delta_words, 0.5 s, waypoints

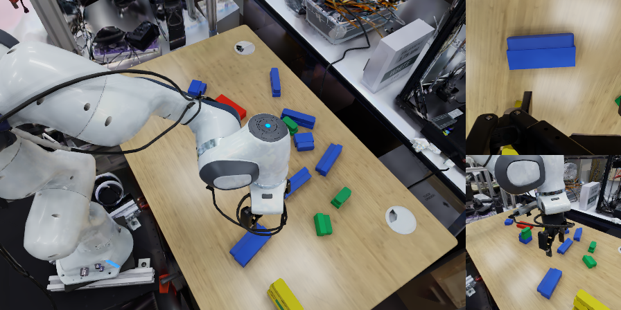R 86 798 313, 7 99 -9, 74 1 67, 88. Camera 978, 0 85 53, 100 0 0

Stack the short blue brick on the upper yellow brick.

R left 68 down 7 away 207 tipaway 9 ccw 9 tipleft 9 close 1
